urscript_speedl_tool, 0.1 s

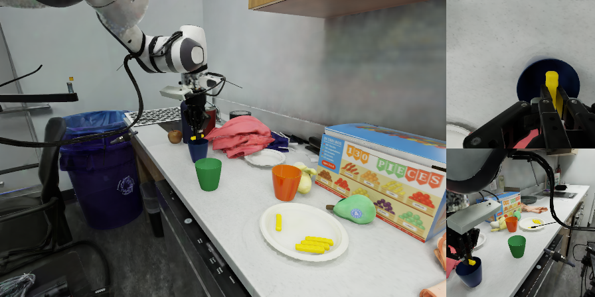R -97 254 778, -1 100 2, -68 -2 73, 11. Camera 357, -1 37 93, 100 1 0

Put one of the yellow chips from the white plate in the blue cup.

speedl(in_tool([-0.001, 0.005, 0.001, 0.01, -0.03, 0.03]), a=5)
rq_move(255)
